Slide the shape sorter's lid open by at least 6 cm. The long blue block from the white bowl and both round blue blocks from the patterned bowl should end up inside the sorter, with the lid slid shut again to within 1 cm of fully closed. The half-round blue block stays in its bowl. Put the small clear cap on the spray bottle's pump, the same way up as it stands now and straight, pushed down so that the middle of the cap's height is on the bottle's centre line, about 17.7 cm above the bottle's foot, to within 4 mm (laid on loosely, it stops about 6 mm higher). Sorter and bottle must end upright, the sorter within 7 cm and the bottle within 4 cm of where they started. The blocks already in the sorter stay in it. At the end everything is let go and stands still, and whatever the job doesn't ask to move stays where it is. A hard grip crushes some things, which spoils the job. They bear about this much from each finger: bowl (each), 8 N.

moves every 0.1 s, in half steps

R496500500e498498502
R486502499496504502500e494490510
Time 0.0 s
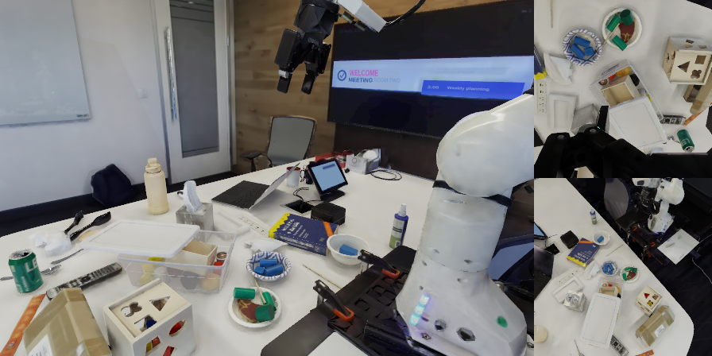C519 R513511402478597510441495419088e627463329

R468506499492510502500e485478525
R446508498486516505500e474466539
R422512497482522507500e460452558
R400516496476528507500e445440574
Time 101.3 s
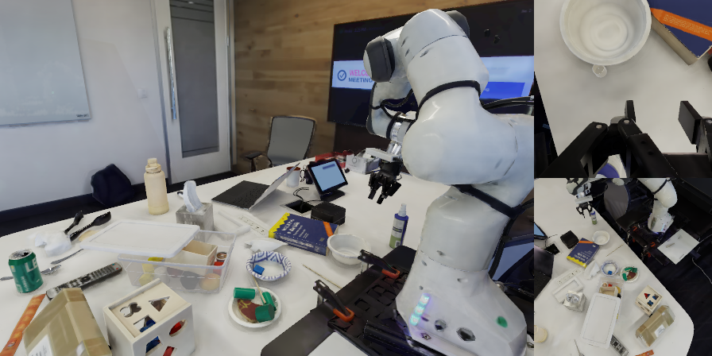C519 R606613507462591482464503593045e584483432

R505516530506502502500
R505516530506502502500
R505514530506502502500
R505514530506502502500
R507514526506502500500
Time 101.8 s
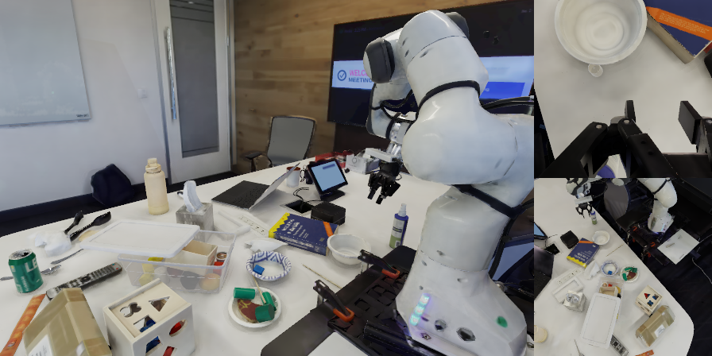C519 R606614509462591484465502594045e584484433

R507512520
R505508512
R502502506
hold
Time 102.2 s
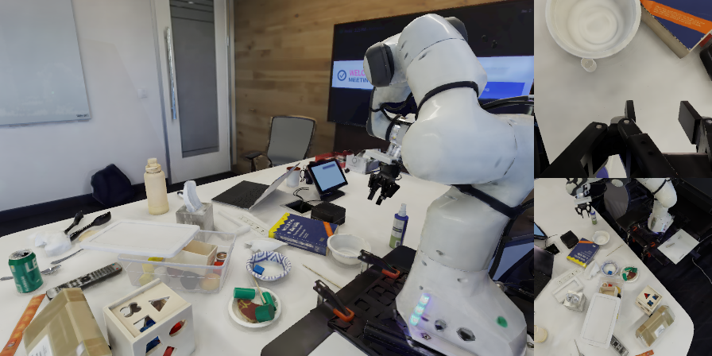C519 R607615511462591485466501594045e584486434

hold
R498496498
R498498496
R498498496
R498498496
R498498496
R498498496
R498498496
R495498470498506504493
R492498444498512506493
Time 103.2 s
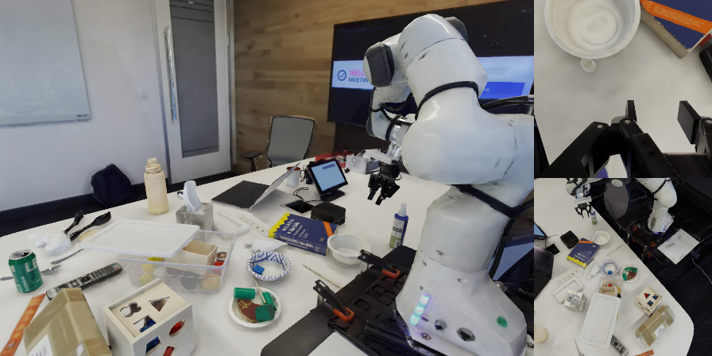C519 R607616510461591486467501594040e585485434

R489496422496518510495
R486490409497524512500
R484488405499526514500
R484488405499530514500
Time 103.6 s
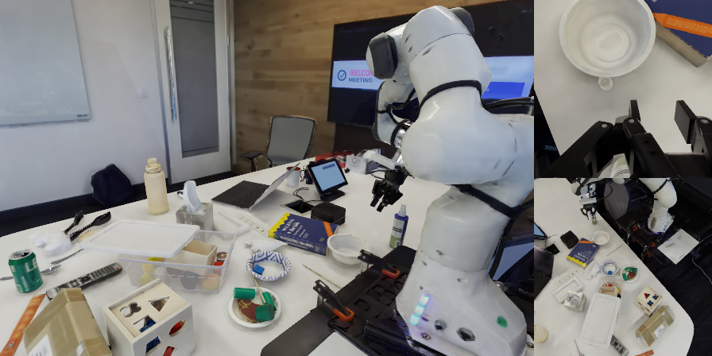C519 R606618499455588488477501597038e585481431

R484496405499530514500
R484504409501532514500
R487522420501530514500
R487536432501530514500
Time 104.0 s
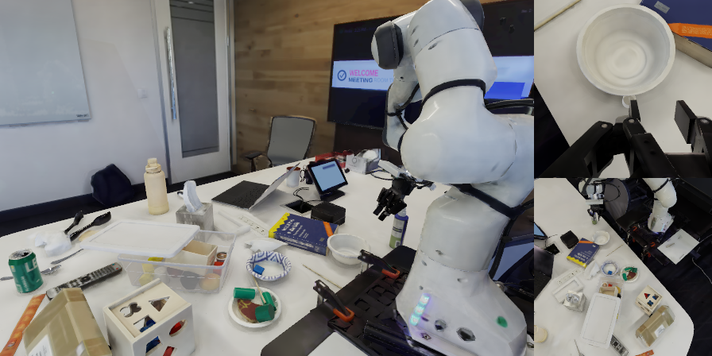C519 R604621487447585495492501600038e587477428

R492548454501526512500
R497550474500522510500
R502550490500518508500
R504538498500512504500
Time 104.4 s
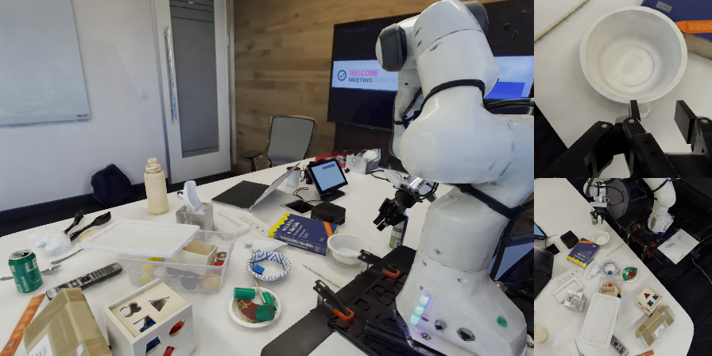C519 R602627482441581501504501600038e590478429

R506536500500506500500
R506532504
R506530508
R506530510502502500500
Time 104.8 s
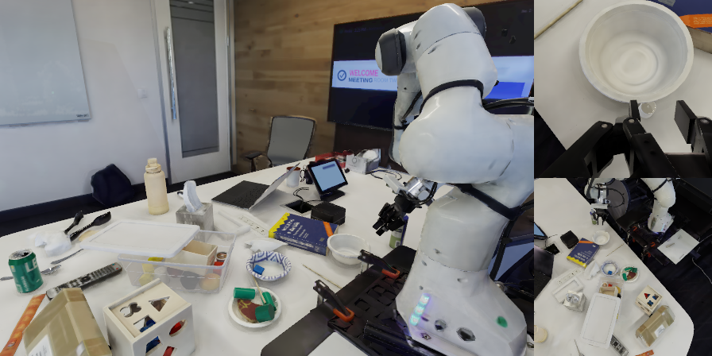C519 R601631481441581502505501600038e590481431

R508530510
R510530510
R512530509
R512526509
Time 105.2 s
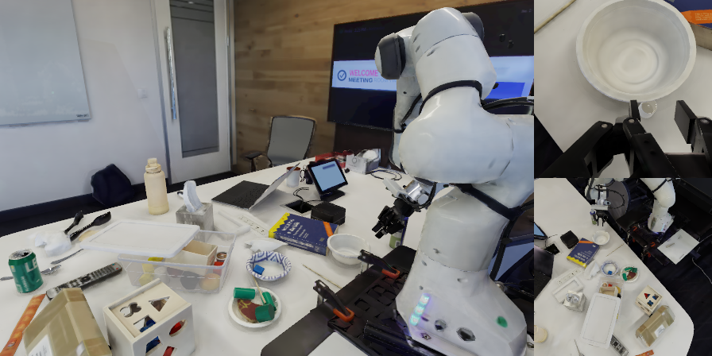C519 R601634481441580503506500600038e591483432

R510520510
R510514510
R508510510
R508508510
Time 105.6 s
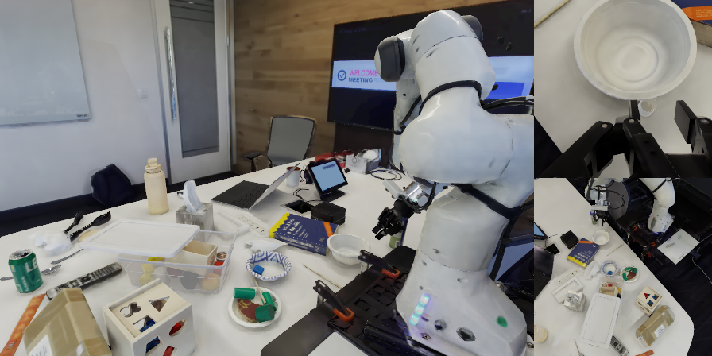C519 R602635482441581503505500600038e591484433

R508508506
R506508504
R504506502
hold
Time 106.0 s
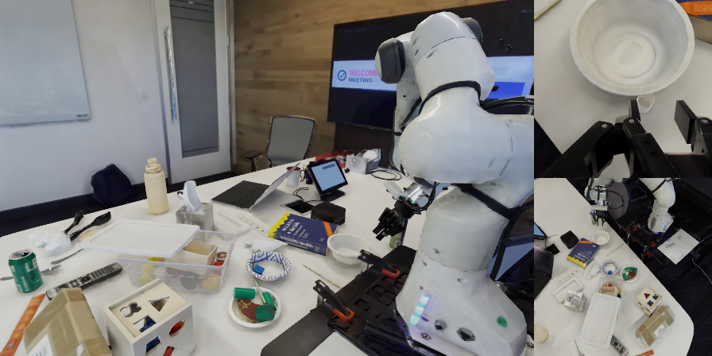C519 R603636483441581503506500600038e592485433

hold
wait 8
R498518498
R498538498
R498558496
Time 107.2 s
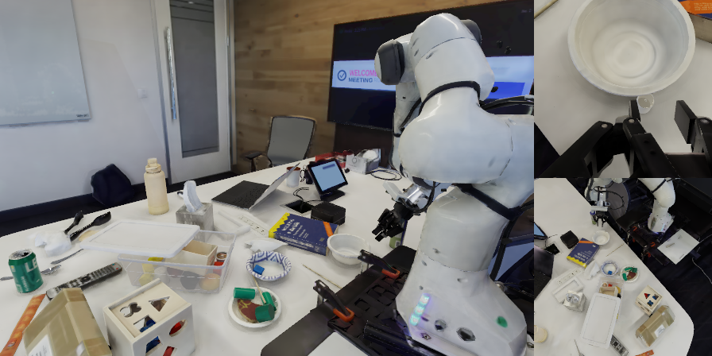C519 R602638483441581504506500600038e592487434

R500572496
R502560500
R498554502
R492546506
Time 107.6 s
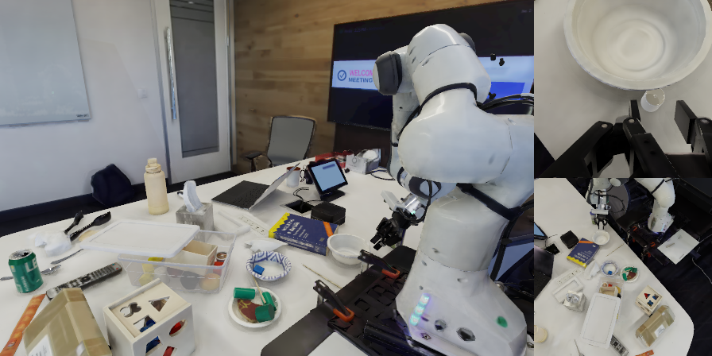C519 R602646482441581503506500600038e592492437

R492534508
R490530506
R490526506
R494520504
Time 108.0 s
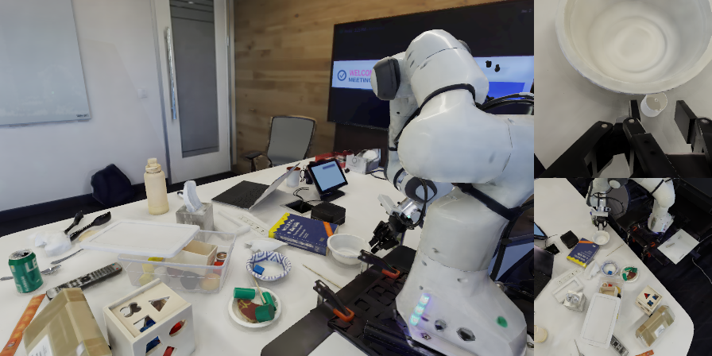C519 R600650482441581503506500600038e592495438

R494520504
R494520502
R494518502
R494520502
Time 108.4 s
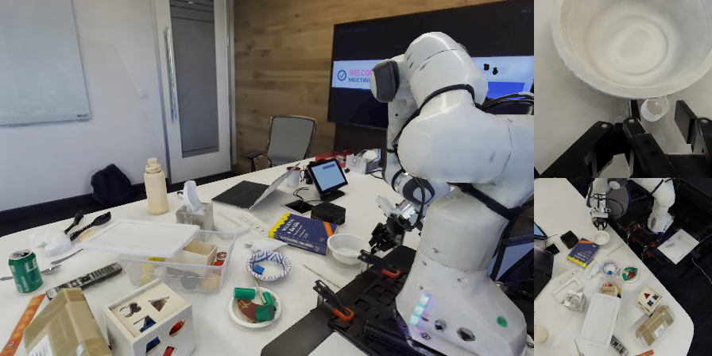C519 R598652482441581503506500600038e592497439

R492520502
R494520502
R496516502
R500512502
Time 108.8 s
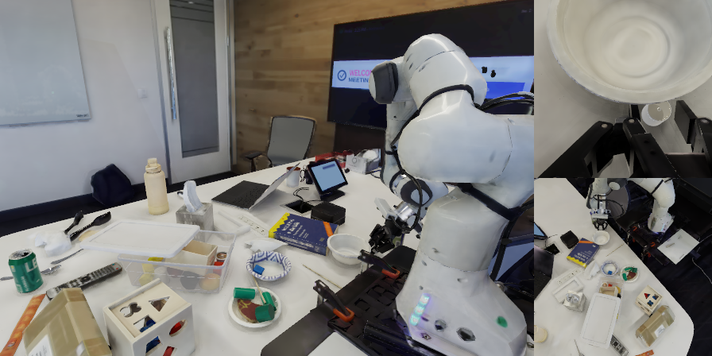C519 R597654483441581503506500600038e591498439

R502510502
R502508502
R502506500
R502504500
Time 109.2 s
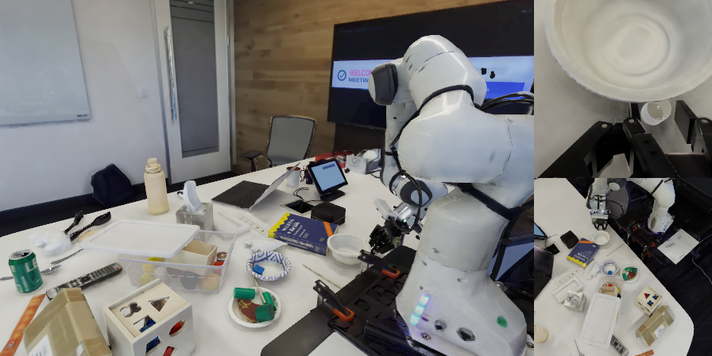C519 R597655483441581503506500600038e591499439

hold
hold
hold
hold
R500500498500502500462
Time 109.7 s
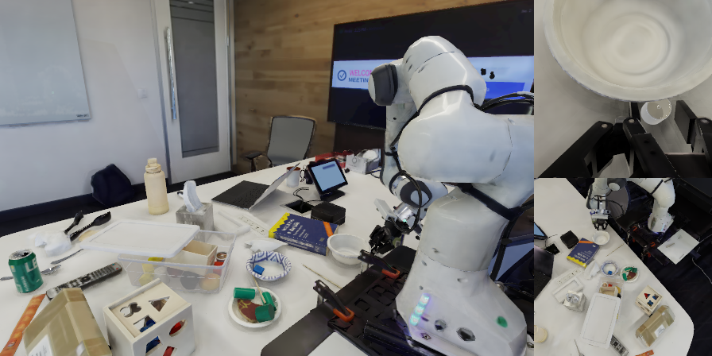C519 R597655483441581503506500600038e591499439

R500500498500502500462
R500500498498500500465
R500498498498500500475
R500498498498500500478
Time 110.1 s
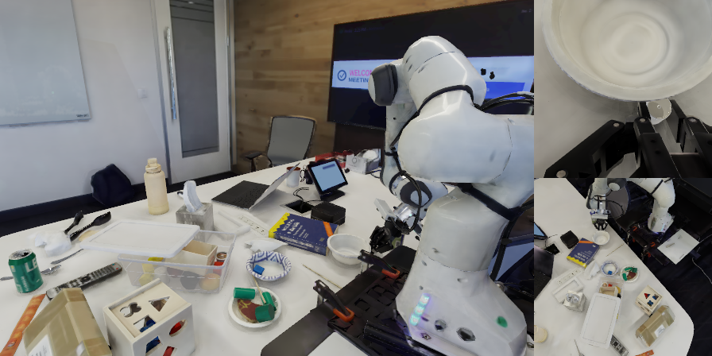C519 R597655483441581504506500600022e591499439

R500498498498500500478
R500498498498500500478
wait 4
R504494498
R510490498
R516486497
R524480497
R526474499
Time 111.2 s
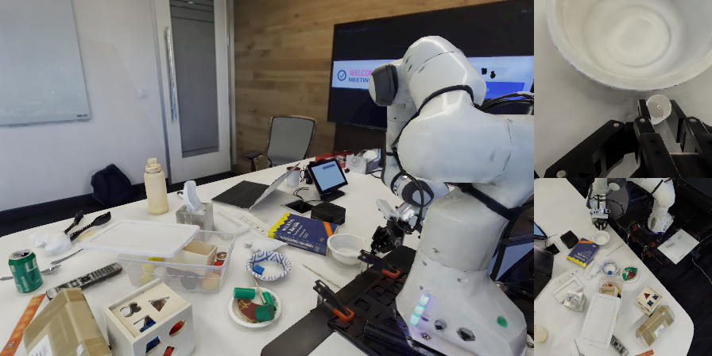C519 R600655482443582503506501600022e592499439

R524466499
R518454501
R510442502
R500422500500502506490
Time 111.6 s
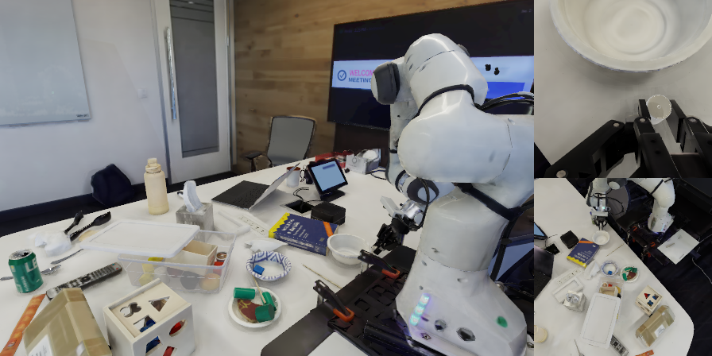C519 R604652483444582503506501600022e593497438

R494406496500502506490
R488374493500502506490
R486346489498500506490
R483326487496502506490
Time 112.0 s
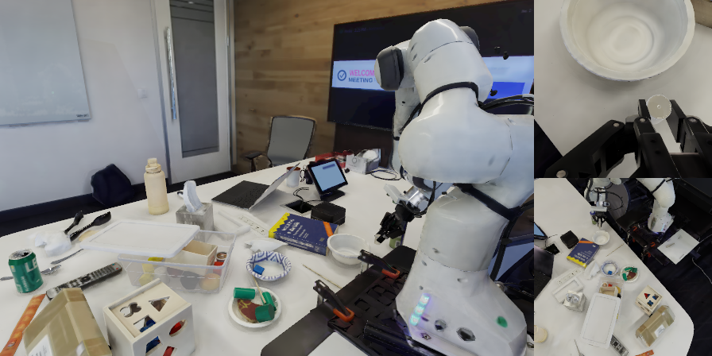C519 R606638484443582503506501600022e592487434

R479362485496502506490
R479360483494502508490
R487360483492502508490
R497348486488502509490
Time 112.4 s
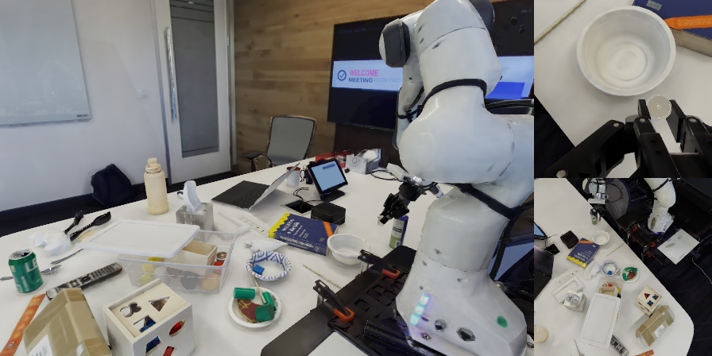C519 R606619485443582500506504600022e591475426

R518340499488504509490
R532340509488504511490
R547368518488504511490
R557400526490502508490
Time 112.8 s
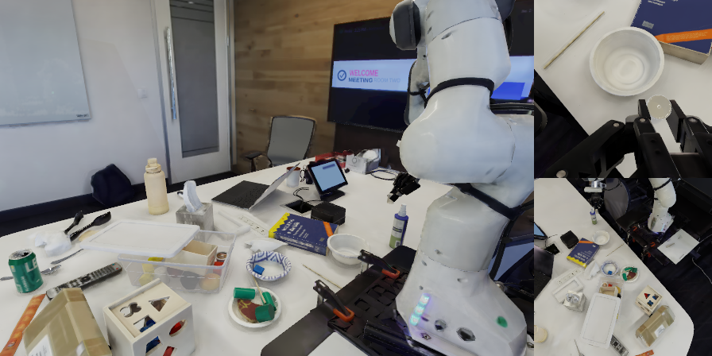C519 R613598487441581497507509599022e593467419

R565436531488502509490
R569462533488500509490
R576484539488500509490
R580500541488498507490
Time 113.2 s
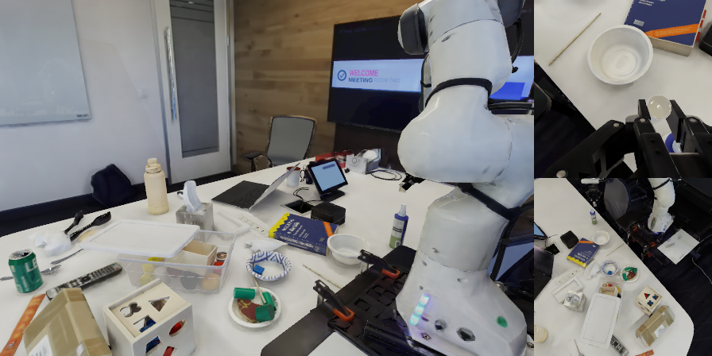C519 R624591491439579496509512599022e598470421

R582514545486498507490
R580520547486496507490
R554518538490496506490
R543524534490496506490
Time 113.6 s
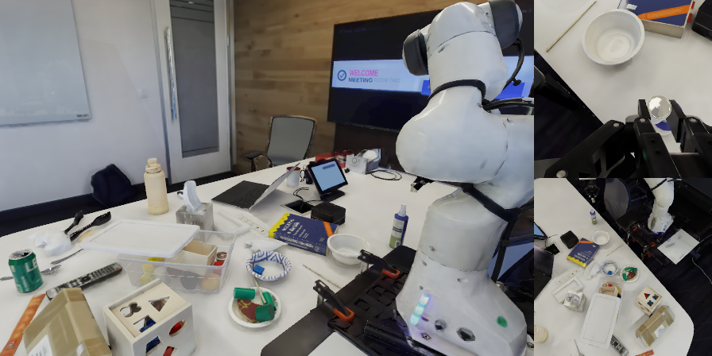C519 R637593496438578493510516598022e605479427

R535526533492496506490
R533524533492496506490
R521516527494496506490
R513518521496496506490
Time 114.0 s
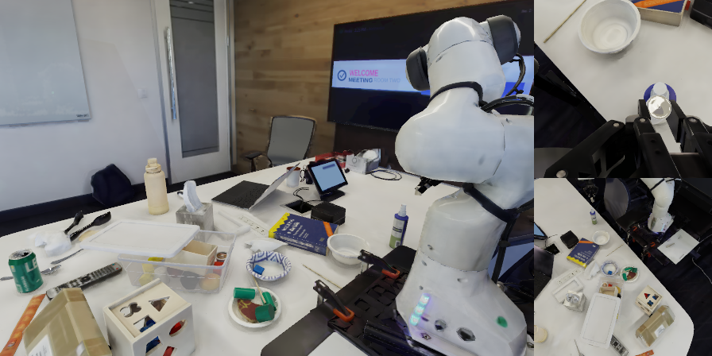C519 R642598499438578491509519598022e609487431

R505520518496498506490
R501518514498498506490
R497516514498498506490
R495514514498498506490
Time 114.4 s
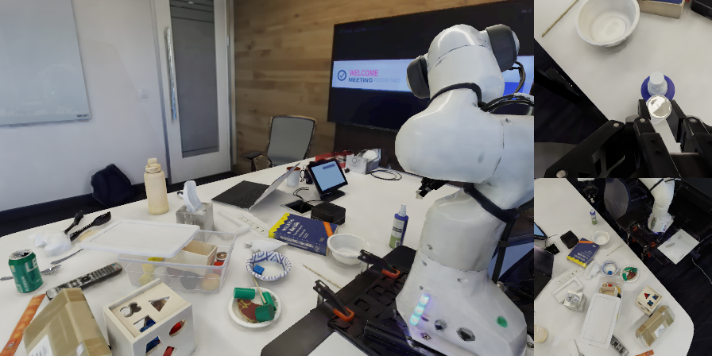C519 R644601499438578490509520598022e611491432

R495512514498498508490
R495510514498500508490
R495510512498500508490
R493504512500500508490
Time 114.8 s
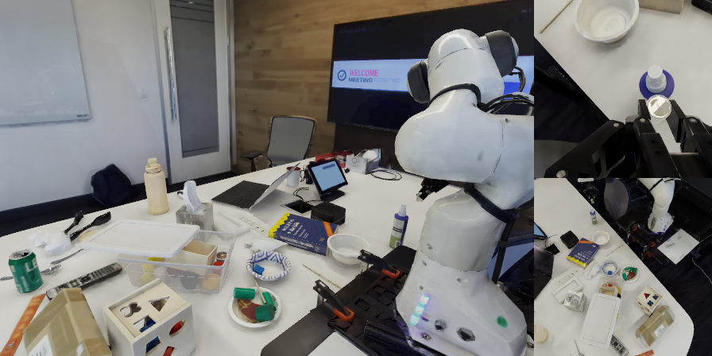C519 R645604500438578489508521598022e612494433

R491498512500500508490
R489494513500500508490
R487492513500500508490
R486492511500500508490
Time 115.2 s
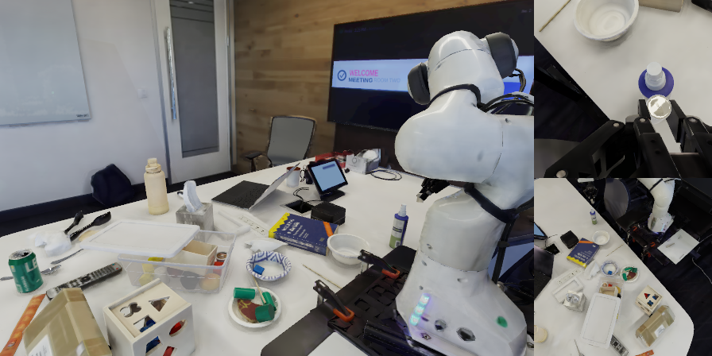C519 R646605500439578489508521597022e613495433

R484492511500500508490
R488494511500500506490
R492496508
R496500504
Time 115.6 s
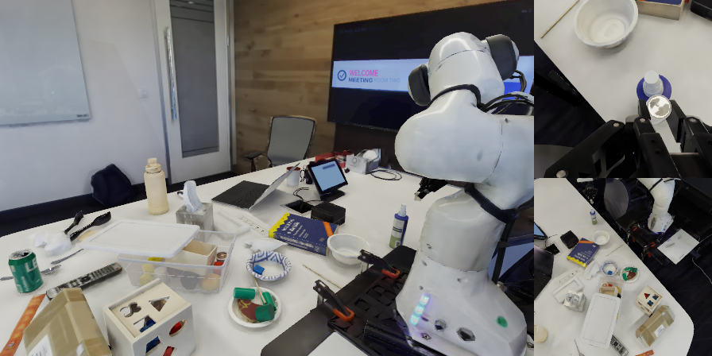C519 R644604501436576488507521597022e613496433

hold
hold
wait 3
R484498501
R470498503
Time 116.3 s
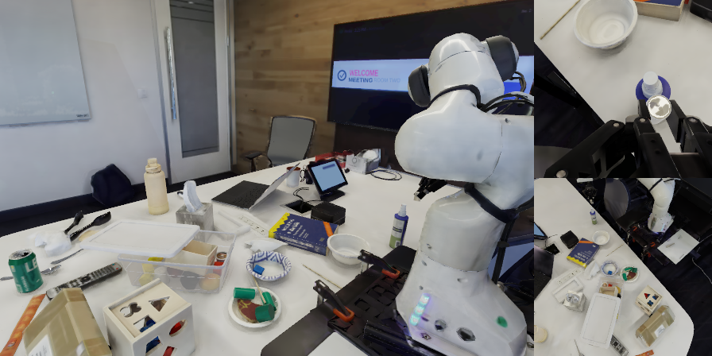C519 R643604502436576489507521597022e613496433

R456498504
R448498502
R458498498
R462498496
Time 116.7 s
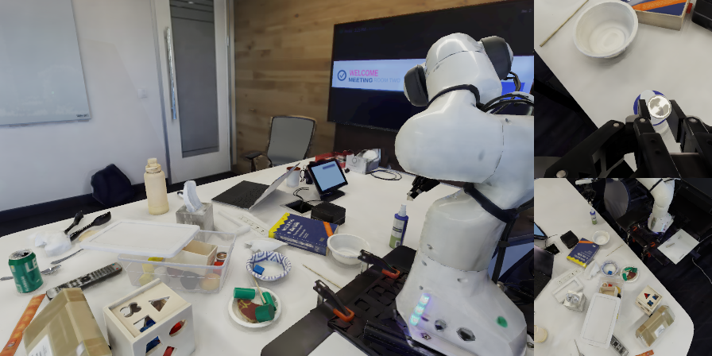C519 R637605503435575487506522597022e611496434

R468498495
R472498495504504496490
R478496495504504496490
R482502495504504496490
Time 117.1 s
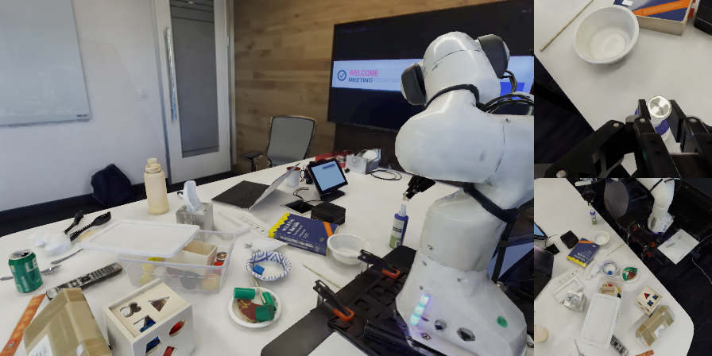C519 R634605503435574486505523597022e609495435

R486506495504504496490
R490508494504504496490
R492512494504504496490
R494514494504504496490
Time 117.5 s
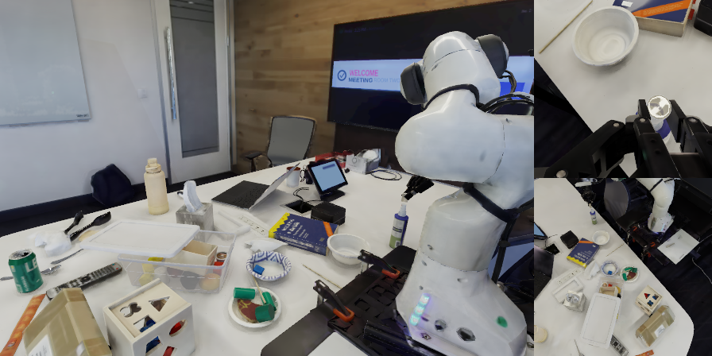C519 R633606503434574487506523597022e609495435

R496510496504502494490
R498508496504502494490
R498506496504502494490
R498504496504502494490
R498504496504502494490
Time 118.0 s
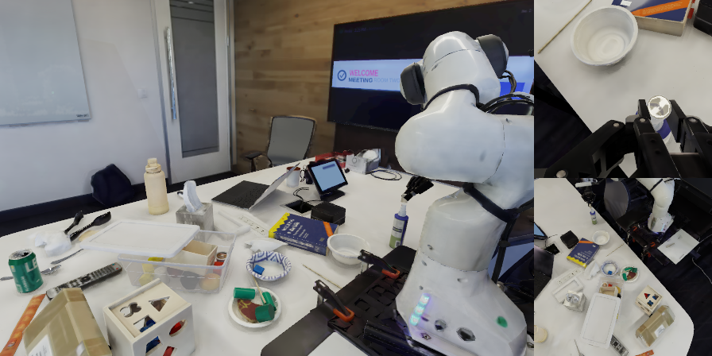C519 R633607503435575487507522597022e609495435

R498504496504502496490
R496502494
R496498492
R496496492
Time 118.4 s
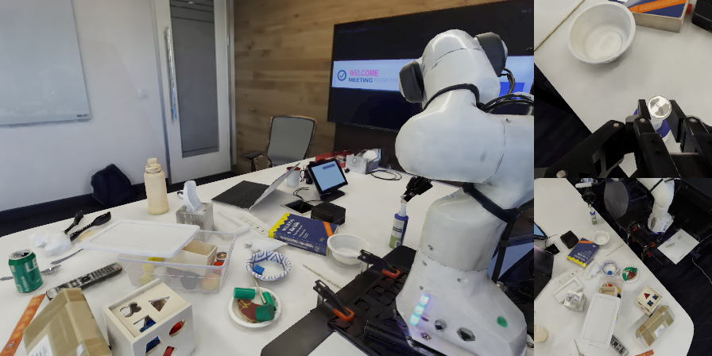C519 R633608503436576488508522597022e608494434

R498496494
hold
hold
hold
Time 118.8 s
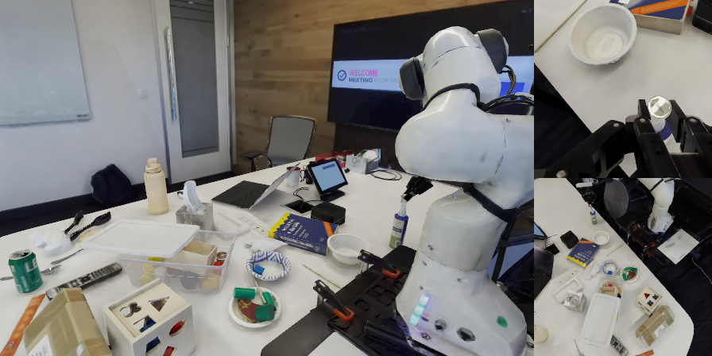C519 R632607502436576489508521597022e607492434

R502502502
R502502502
R502502502
R502502504
R502502504
R502502502
R502502502
R504504502
R504504500
R504506500
R502508498
R502510498
R502512498
R502516496
R502518496
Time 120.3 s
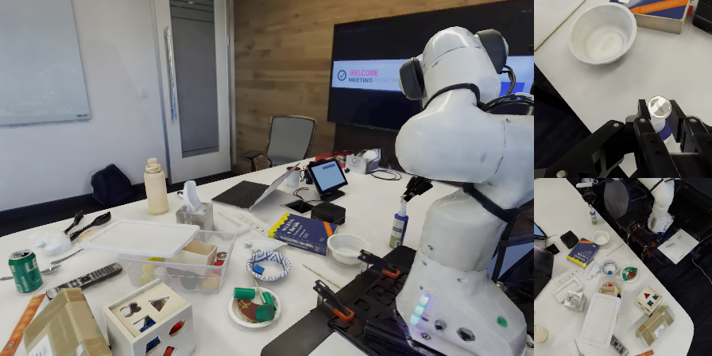C519 R632608502436576489508521598022e607492434

R502518498
R502518498
R502516498
R502512498
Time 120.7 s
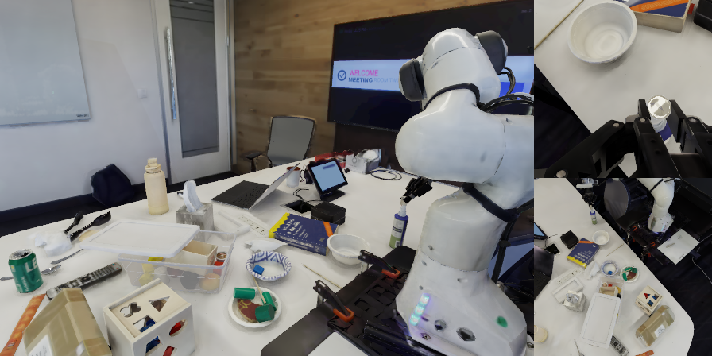C519 R632609502436576489508521598022e608493434

R502510500
R502508500
R502508500
R502508500
R502506500
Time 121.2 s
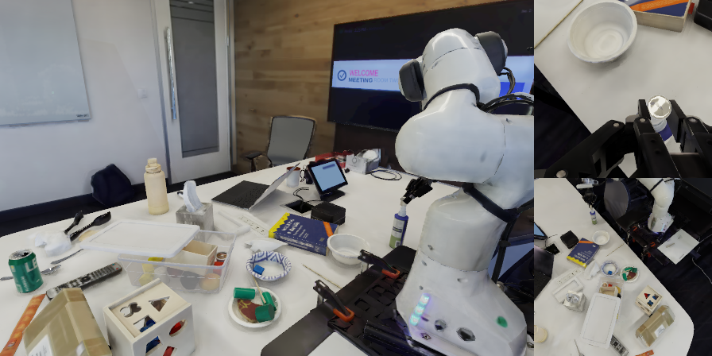C519 R632610502436576489508521598022e608493434

R502504500
hold
hold
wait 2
R500502500510500496490
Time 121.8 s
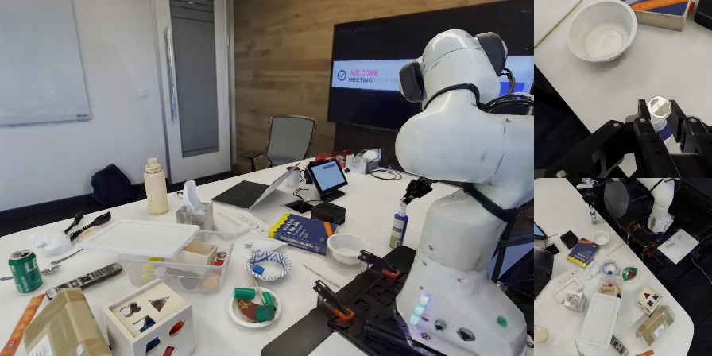C519 R633610502436576490508520598022e608494434

R498504496518500493490
R496504490524500491490
R487498483526500491490
R483490479524500493490
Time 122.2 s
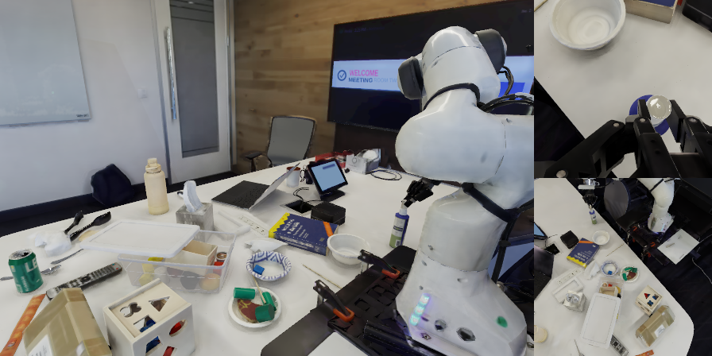C519 R634614504439579498508508599022e606492434

R481484477522502493490
R481488477514502495490
R481492479508502498490
R483496481
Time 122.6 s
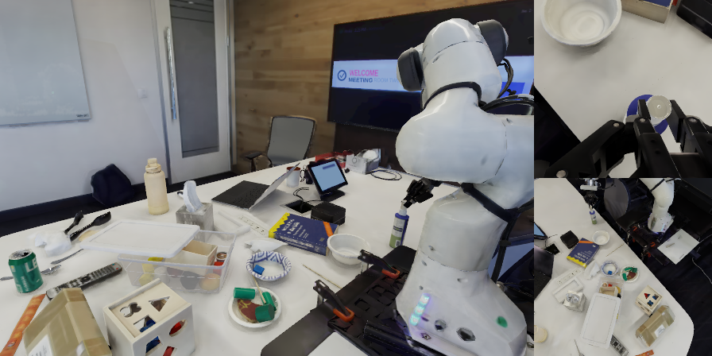C519 R634614503441581504508501600022e605488432

R485498485
R487500485
R489500486
R489502484
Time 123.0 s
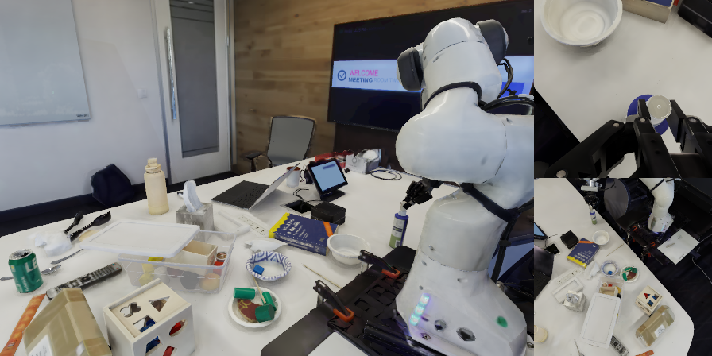C519 R633615502441580504508501600022e605488432

R489504482
R489510478
R489514476
R489512476
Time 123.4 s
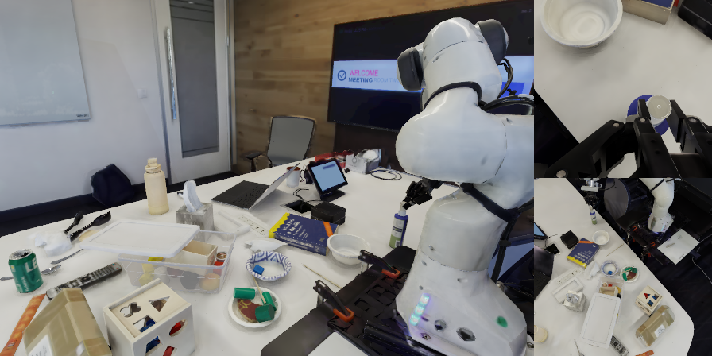C519 R633615502440580504508500600022e605488432

R491512478
R491512480
R491512480
R491512480
R491512480
R491512480
R493512480
R493512482
R493512482
R493512482
R493512482
R493512482
R496506490500500496540
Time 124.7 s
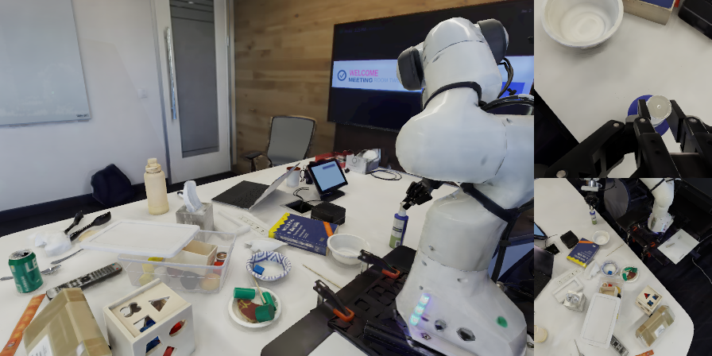C519 R633615502440580505508500600022e605487432

R500500500500500496540
R500498500500500496540
R498492498498500498538
R498476496498500498529
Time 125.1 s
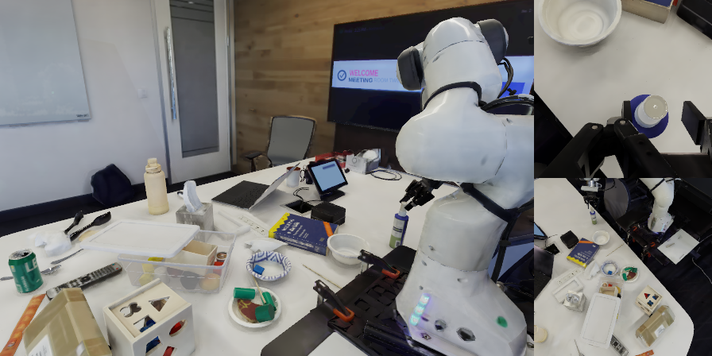C519 R633615502441580505508500600055e604487432

R498462496498500498519
R498432494498500498510
R498404490
R495374484
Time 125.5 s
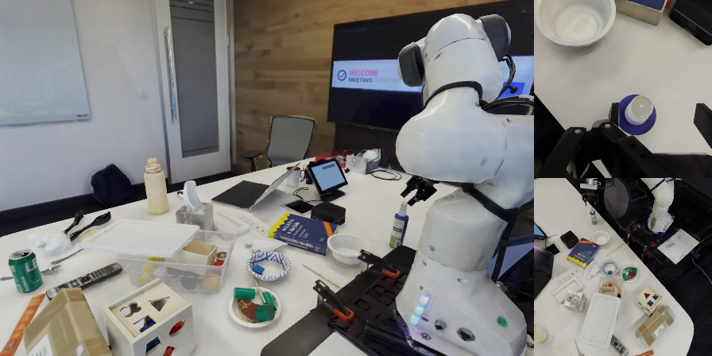C519 R634609505442581507508497600070e604484431

R489354476494502502500
R485386471492502502500
R481424467492502504500
R480464463490502504500
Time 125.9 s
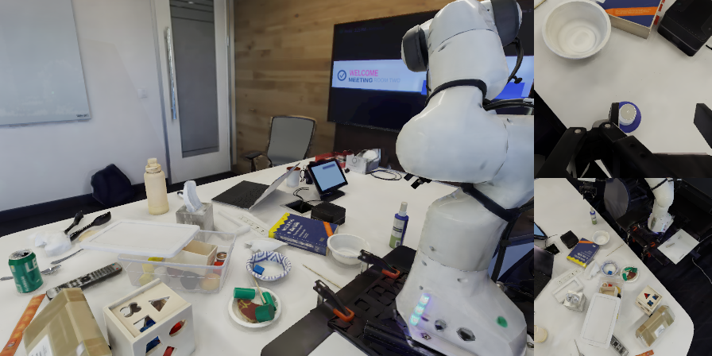C519 R635594506442581508508496600070e603477426

R480486463490502502500
R482494465490500502500
R483490469490500502500
R485486475492500502500
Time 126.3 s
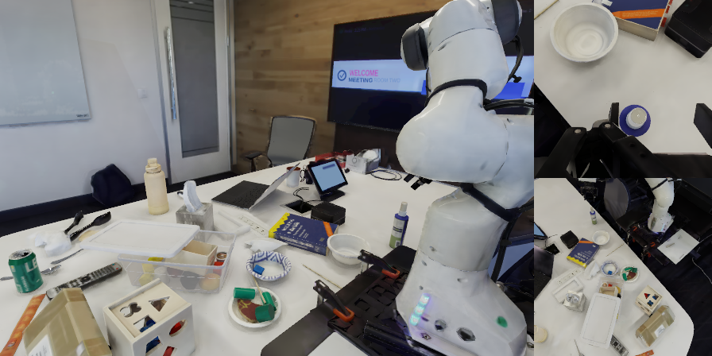C519 R633594503442581505508499600070e602476425

R491484484
R496486492
R500492496
hold
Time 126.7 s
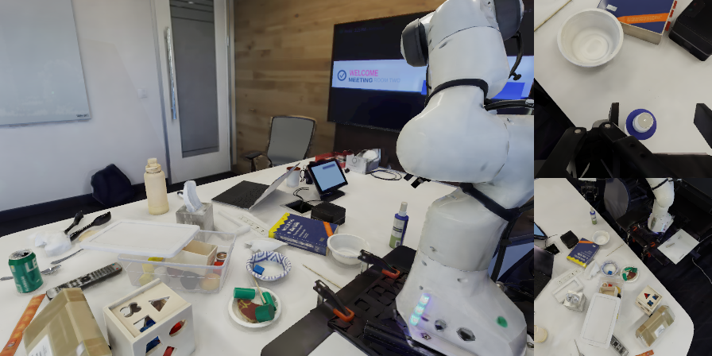C519 R632592502441581504508501600070e601474424

hold
R500506502
R502504504
R502504504
R502504504
R502504504
R502504504
R502504504
R502504504
R502504504
R502504504
R502504504
R502504504
R502502504
